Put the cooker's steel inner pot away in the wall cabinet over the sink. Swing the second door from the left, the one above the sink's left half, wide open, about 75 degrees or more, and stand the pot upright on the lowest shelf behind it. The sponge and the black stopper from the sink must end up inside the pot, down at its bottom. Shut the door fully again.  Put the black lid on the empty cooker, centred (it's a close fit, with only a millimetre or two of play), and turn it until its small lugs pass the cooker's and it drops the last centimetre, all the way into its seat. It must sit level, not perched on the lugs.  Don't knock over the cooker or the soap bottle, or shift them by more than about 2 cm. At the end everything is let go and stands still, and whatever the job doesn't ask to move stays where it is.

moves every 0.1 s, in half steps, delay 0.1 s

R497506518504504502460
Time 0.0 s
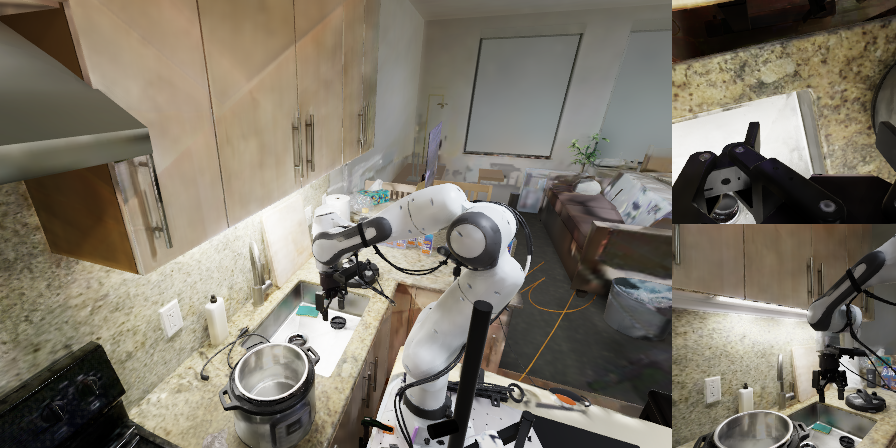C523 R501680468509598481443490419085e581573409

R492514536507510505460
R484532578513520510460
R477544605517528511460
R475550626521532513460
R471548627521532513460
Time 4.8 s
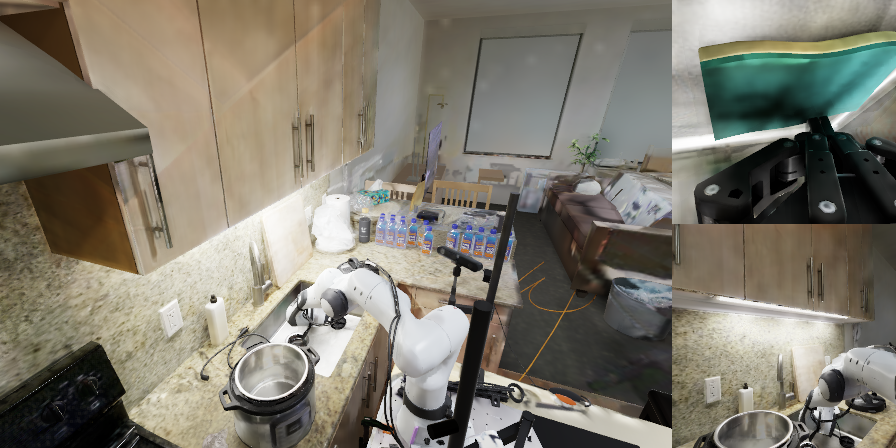C523 R466767598479573565404472501000e514660478

R517494449489498495500
R519484454493498495500
R513474464492490492540
R510472472491482490540
R508482482486468481540
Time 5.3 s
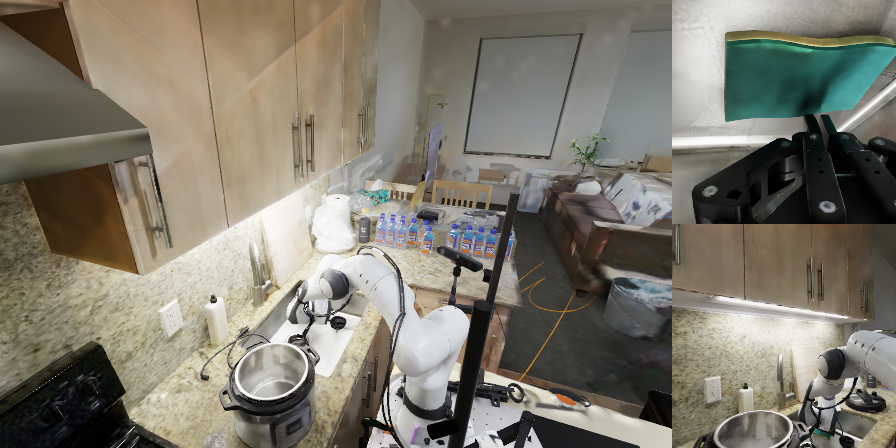C523 R469764587481579558402478497008e515643478

R508488486483456473540
R505494487481454473540
R505492489481454473540
R505494489481454473540
R506494492481454473537
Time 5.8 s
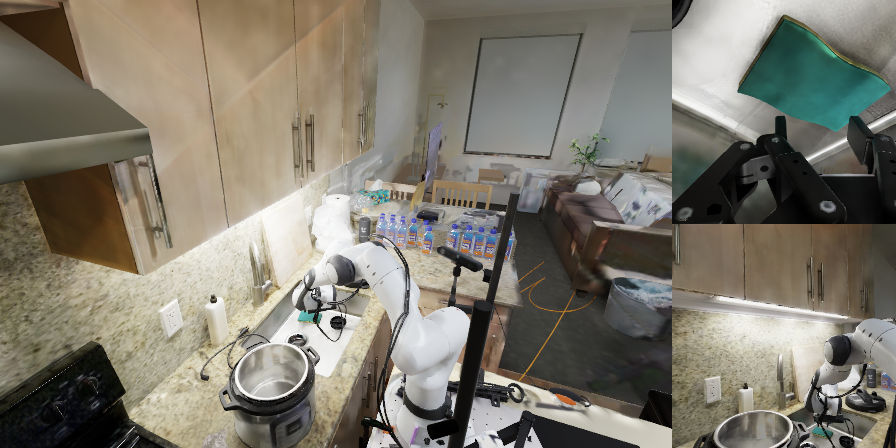C523 R471760582482592535410499456057e520633479

R504492491483454473528
R504494491482454471519
R504492491482454471510
R503492493482454471500
R503494493483454473500
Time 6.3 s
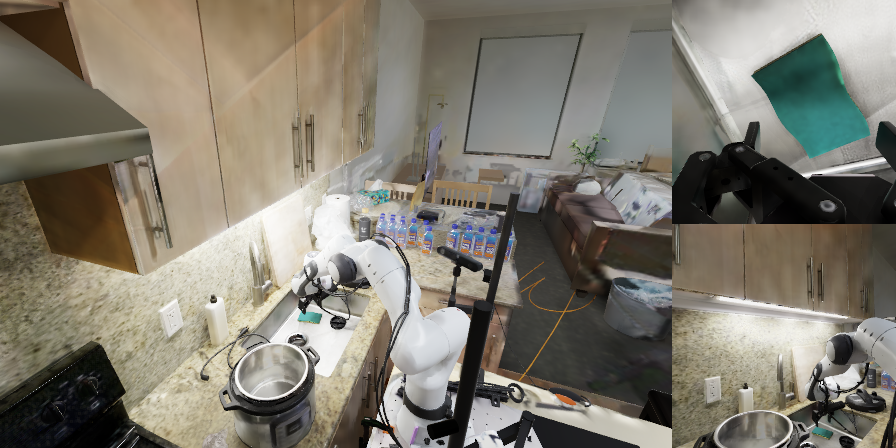C523 R472758579494599515436508424086e521633480

R503496493484454471500
R502494494483456473500
R500494494483458473500
R501496498488472482500
R500498500492482488500
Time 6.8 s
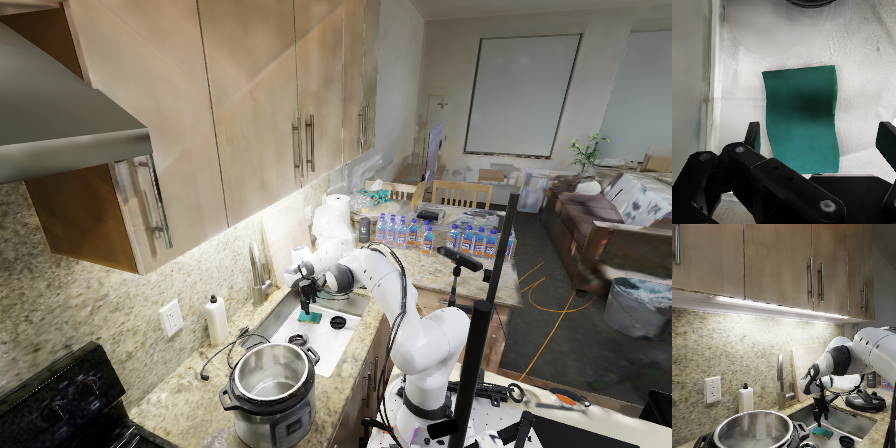C523 R473756577516599502475506403085e520642481

R500500500498490495500
hold
hold
hold
hold
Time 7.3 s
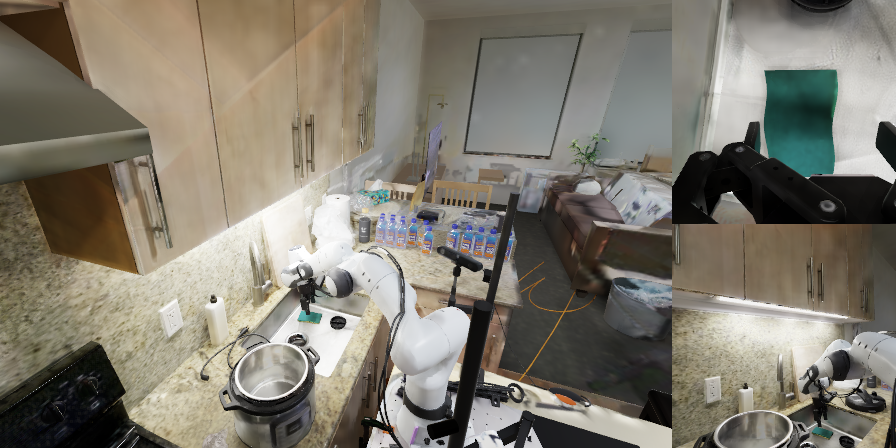C523 R473756577518598501479505402085e519646482

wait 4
R505520504
R510538508
R512556512
R511558511
R506540507
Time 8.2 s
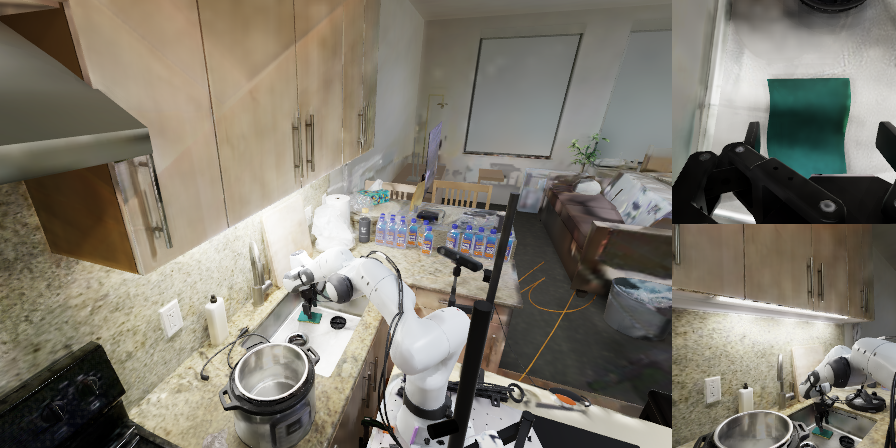C523 R475765578519598501479505402085e520652482

R503528503
R501514503
R501512503
R501508503
hold
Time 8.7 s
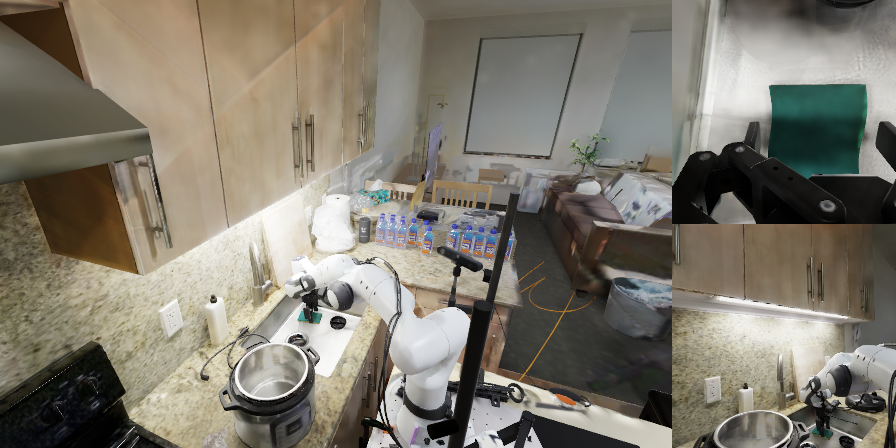C523 R476771578518598502479506402085e521659483

hold
hold
hold
hold
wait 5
R500500500500502500460
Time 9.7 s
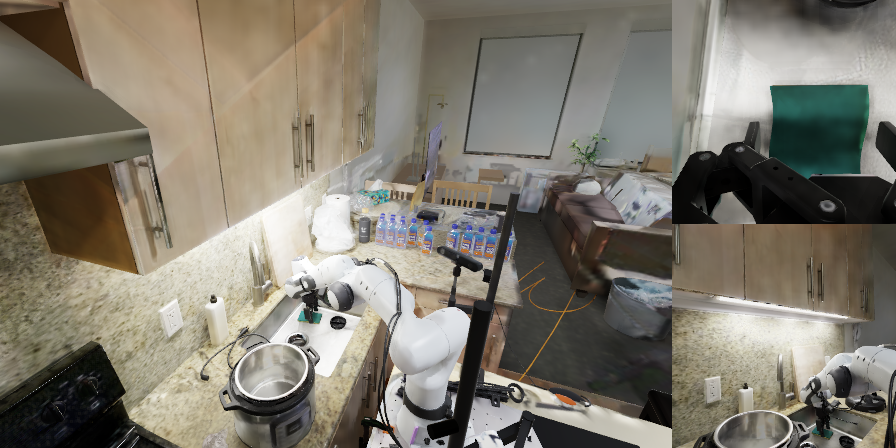C523 R476771579518598501479505402085e521660483

R500500500500502500460
R500500500500500500460
R500500500500500500460
R500500500500500500460
R500500500500500500460
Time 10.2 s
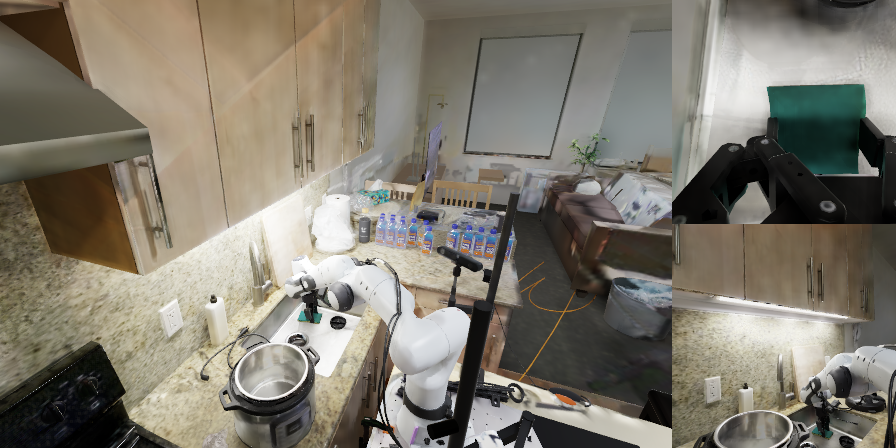C523 R476771579518598501479505402060e521660483

R500500500500500500460
R496484498500500500460
R494466500
R489432495
R487412490500502500490
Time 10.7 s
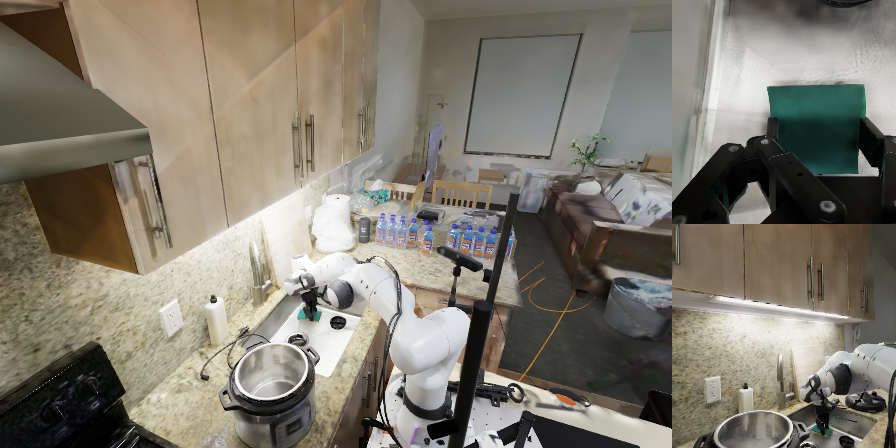C523 R475764579518598502479505402060e520652481

R489404469503508499490
R492408451506512500490
R499412426511514500490
R504410413515518500490
R507408405515520500490
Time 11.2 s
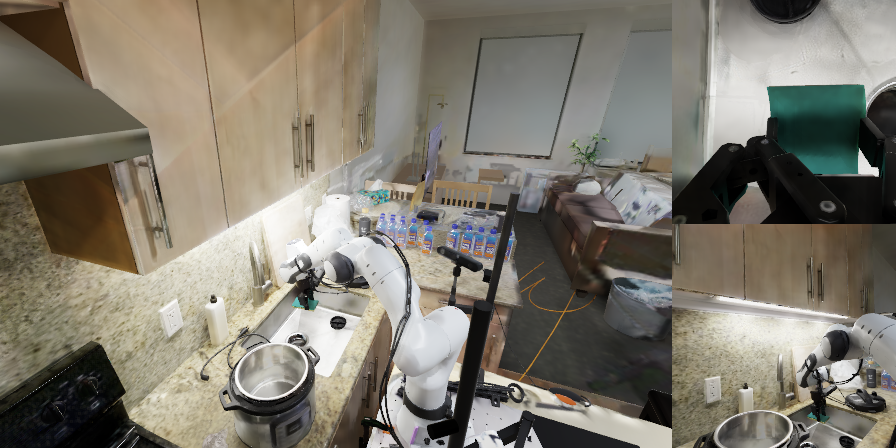C523 R472739566517598506467511406060e519622472

R505408406514520502490
R504412408514520504490
R503414406514520504490
R501420400510518502490
R499424400510516502490
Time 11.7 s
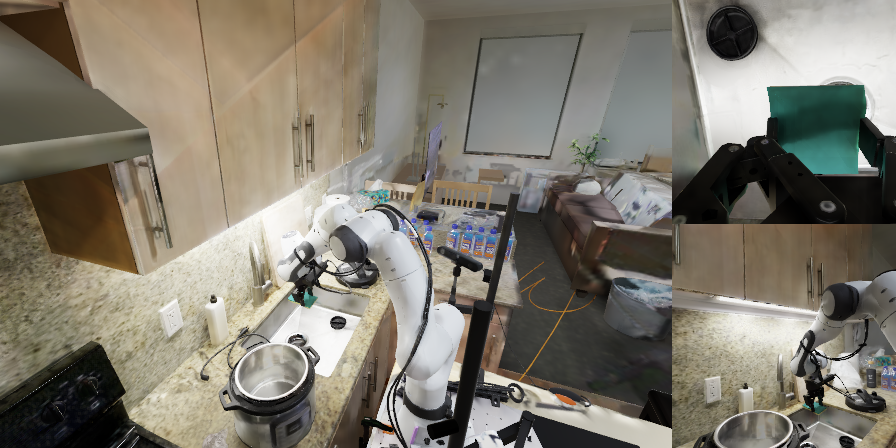C523 R471718543516598513452519414060e523595453

R497428399507516503490
R497430394507516505490
R495434389504514506490
R495436389503514508490
R493442387503512508490
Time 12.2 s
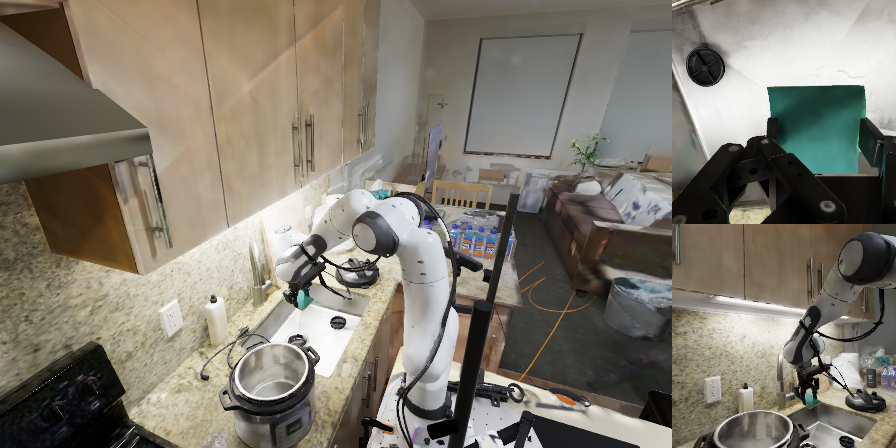C523 R468700516514598516439521423060e537580435

R491442388503512508490
R490442385501512507490
R491442388501512507490
R491442388501512507490
R491444388501512507490
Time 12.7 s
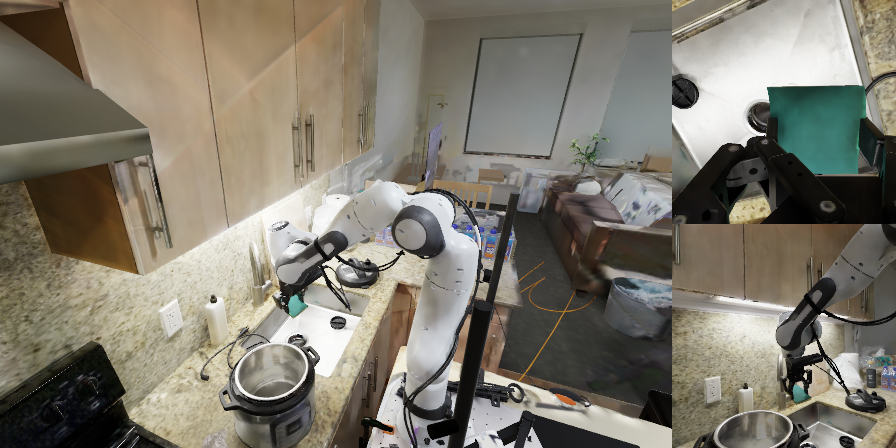C523 R464684486508598517430517431060e555573421

R490444385501514507490
R490446385501512509490
R494458385499510508490
R498466386497510507490
R500478387497510507490
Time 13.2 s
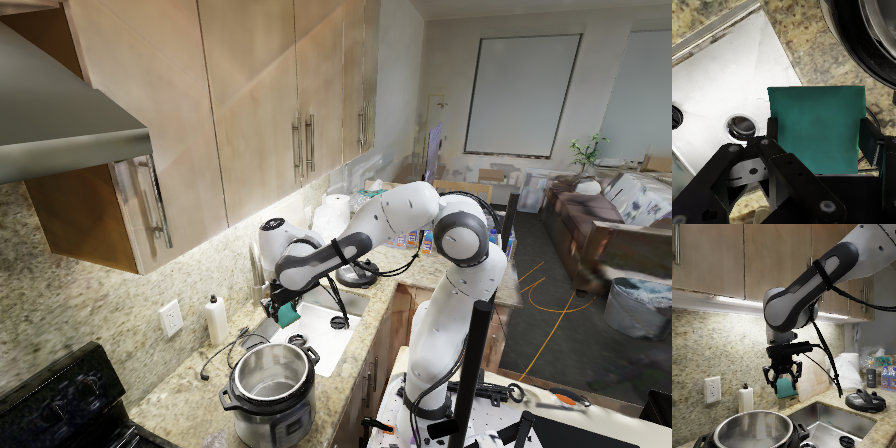C523 R461671456502599517422512438060e570572412

R498484386497508507490
R503496384495506507490
R504502387492506508490
R505504389494504508490
R505502391494504508490
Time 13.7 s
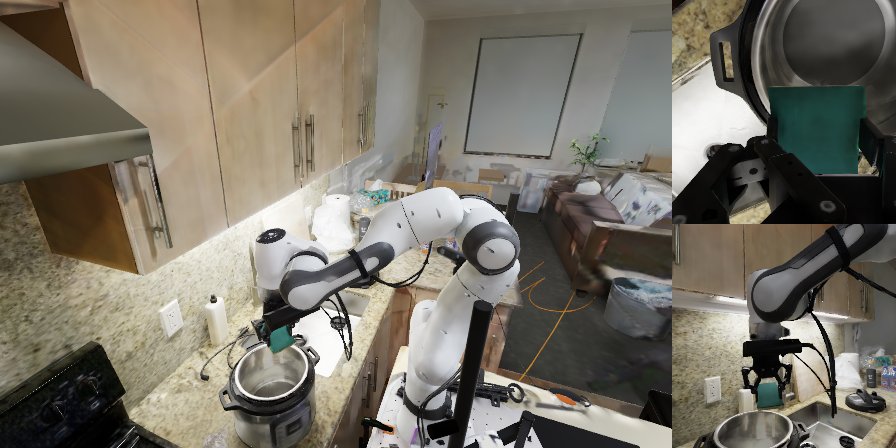C523 R461668424496599512418504443060e580573408

R504502419496504505490
R502500449497504503490
R501502483
R500500494
R502500501
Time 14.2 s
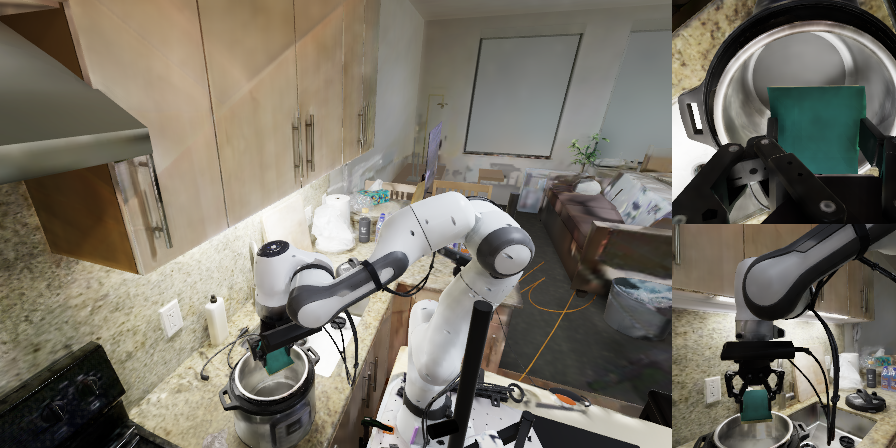C523 R462668411494599510417501445060e583574407

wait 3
R498516499
R496532498
R494560500498498499490
R494572500496500498490
R496584498492500494490
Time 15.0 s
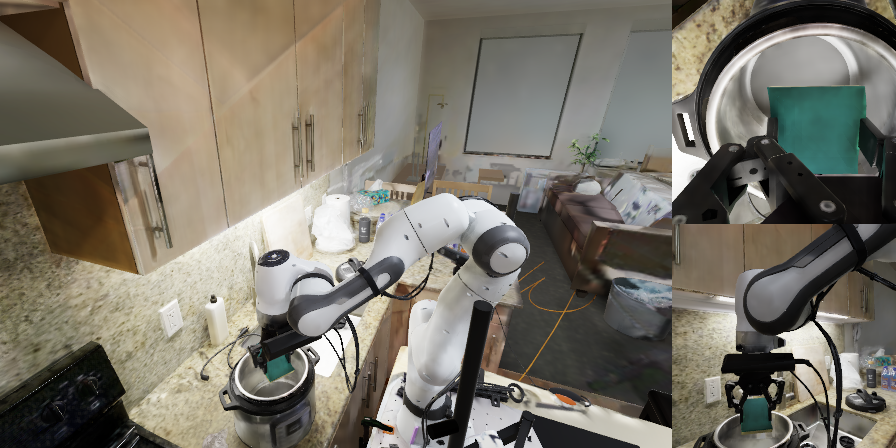C523 R461677411494599509417500445060e579573407

R496586498488500493490
R496588498484500491490
R496590500484500491490
R498584499488500493490
R497578497490500494490
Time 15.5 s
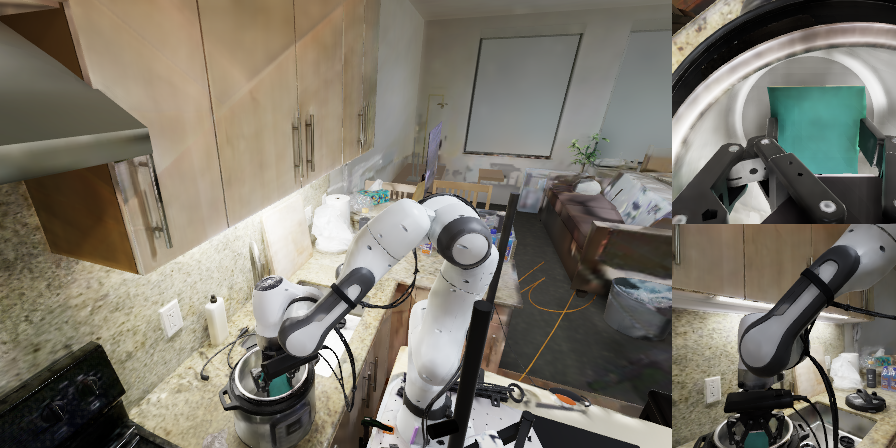C523 R462699411502600498416500445060e563572410

R498554495493500497490
R496536498
R498512499
R501504498
R499500497500498500518
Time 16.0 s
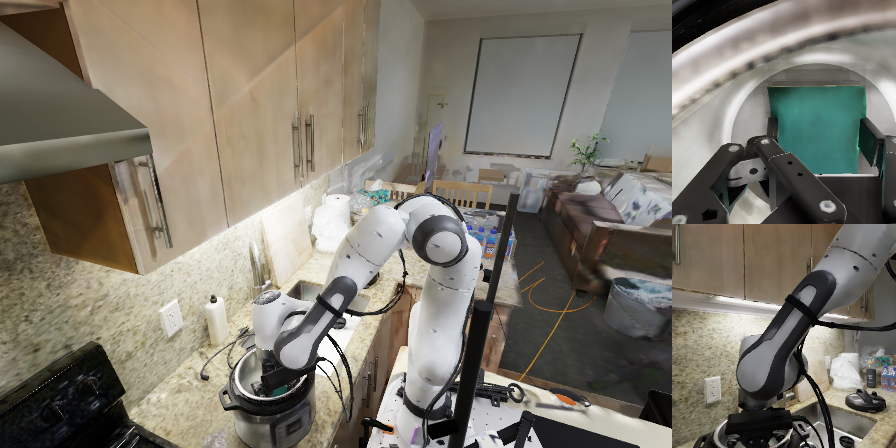C523 R461710411504600494416500445060e553572412

R498498499500500500518
R500498500500500500518
R500498500500500500512
hold
hold
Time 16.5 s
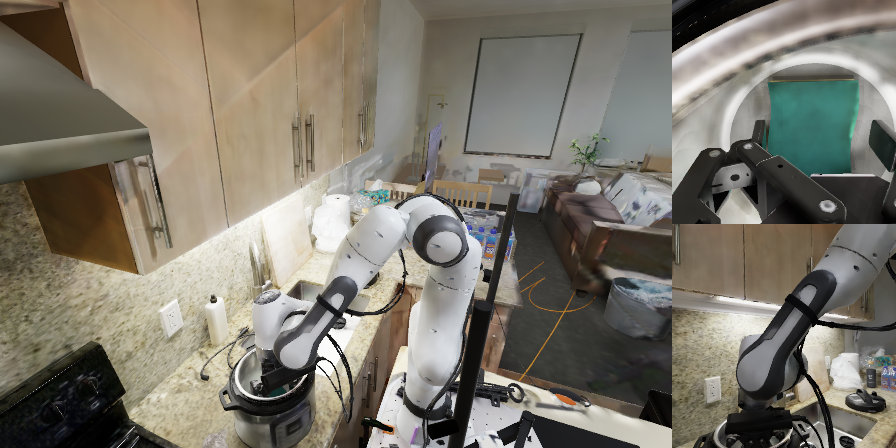C523 R461710411504600494417500445077e554572412

hold
R500482500502500501500
R500466500506500502500
R503424499511500505500
R505398498514500508500
R504382500516500509500
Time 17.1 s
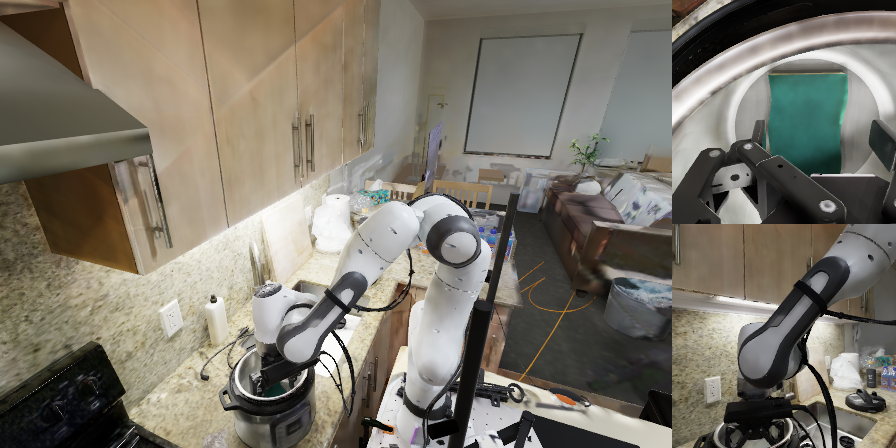C523 R461700411501600499417500445077e562572411

R506384502516500509500
R503398512513502505460
R506404522511502505460
R513438562503500499463
R519466595495498496473
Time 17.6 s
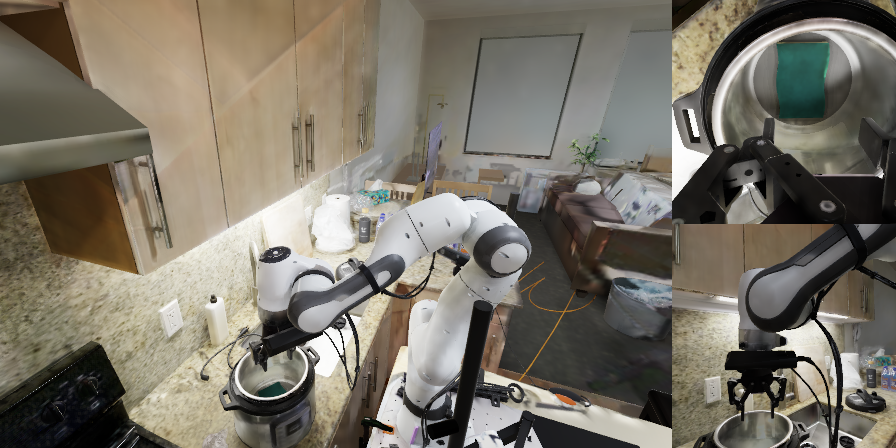C523 R462672414494599509417500445060e582574407

R521490626489498491482
R519492625487498490492
R520498621489498489500
R522506624490496492500
R527518622494496493500
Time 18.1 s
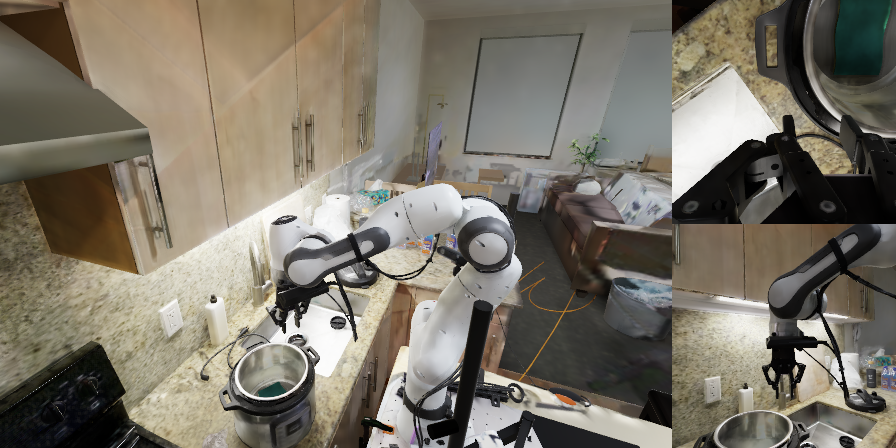C523 R469669445501600500418501443037e580573410

R528524618496498494500
R531538617
R530546615501496498500
R533554614
R533556614503496499500
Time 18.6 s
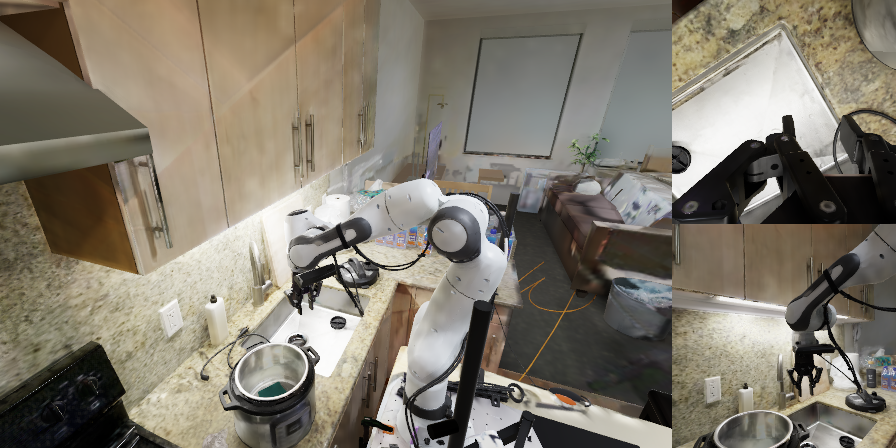C523 R477678475505600497419502441037e570572417

R532554615
R534556616504496500500
R533554614
R533556612
R530558610502496501500
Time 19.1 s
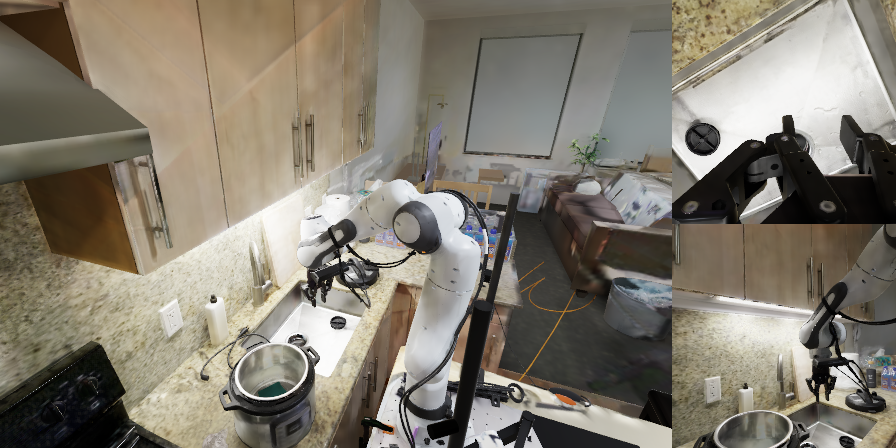C523 R487692505506600499421504439037e556573427

R528562609
R526568602503496499500
R526572602
R522580596502496501500
R521586594502496501500
